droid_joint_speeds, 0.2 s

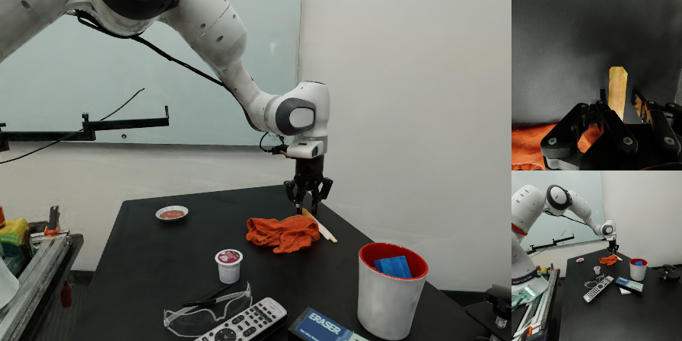R joints 17 50 -5 -85 4 134 105, 694 163 11, 0 0 -100, 100 -7 0, 41. Camera 322 -488 346, 31 91 -28, 95 -32 0

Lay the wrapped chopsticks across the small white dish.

[0.00, -0.05, 0.00, -0.03, 0.00, -0.02, 0.00, 0.58]
